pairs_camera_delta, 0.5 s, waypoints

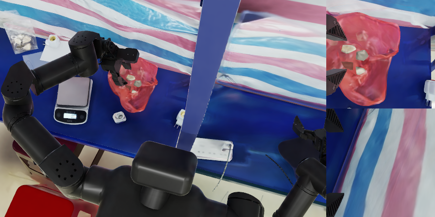R 536 20 1480, -8 -57 82, 99 -12 2, 108. L -149 -133 1618, 25 29 92, -23 94 -24, 56. Camera 1572, 0 -32 -95

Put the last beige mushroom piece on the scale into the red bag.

L: position x=-3 y=+2 z=-14 rotation rx=+0.0 ry=-0.1 rz=+0.0 grip=+14
